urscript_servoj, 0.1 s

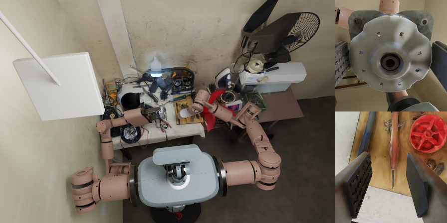R joints -34 81 34 -90 39 98 45, 486 -131 62, 33 11 -94, 24 -97 -3, 33. L joints 57 101 -88 -89 -91 80 -31, 393 40 325, -1 -97 25, 1 25 97, 75. Camera -134 34 1344, 46 -3 -89, -11 -99 -2
servoj([-0.5943, 1.4089, 0.5901, -1.5694, 0.6830, 1.7021, 0.7919]) # right
rq_move(153) # right
servoj([1.0006, 1.7707, -1.5375, -1.5461, -1.5958, 1.4030, -0.5407]) # left
rq_move(20) # left

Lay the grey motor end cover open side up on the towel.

servoj([-0.6169, 1.2974, 0.6170, -1.7444, 0.7279, 1.6290, 0.7822]) # right
rq_move(138) # right
rq_move(148) # left
